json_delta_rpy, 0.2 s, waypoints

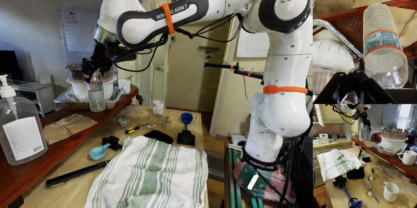R 686 156 370, 48 -2 -88, 5 100 1, 62. Camera 208 629 519, 35 -86 -38, -92 -39 4

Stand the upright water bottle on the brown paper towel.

{"arm": {"position": {"x": 68.7, "y": 55.2, "z": -10.5}, "rotation": {"roll": -0.9, "pitch": 0.2, "yaw": -0.8}, "grip": 0.25}}
